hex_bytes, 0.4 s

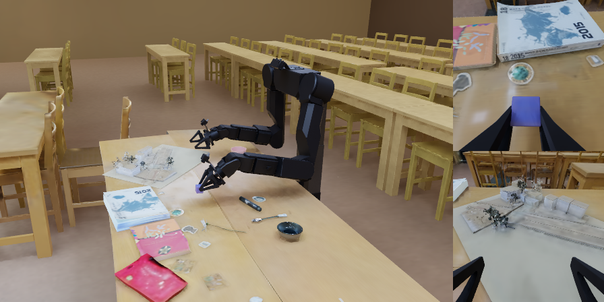R -170 707 2048, -90 32 -31, -33 -1 94, 99. L -103 711 1518, -78 59 -22, -26 2 97, 28. Camera 804, 0 34 94, 100 0 0

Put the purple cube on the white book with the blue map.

80080080080080080002AADA94EC4A8488567C6FFF
